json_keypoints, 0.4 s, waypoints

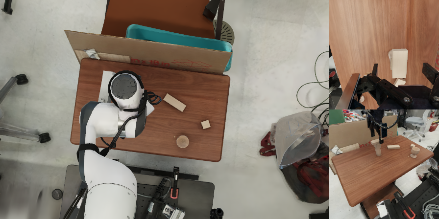R 624 82 107, -1 -1 -100, 100 1 -1, 88. Camera 546 -41 1333, 4 1 -100, 17 -99 0
{"arm": {"points": [624.8, 82.6, 227.0, 570.0, 81.2, 107.5, 677.8, 82.5, 106.6]}}

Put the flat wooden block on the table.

{"arm": {"points": [625.1, 84.4, 225.4, 571.5, 82.8, 105.3, 679.3, 85.4, 105.6]}}
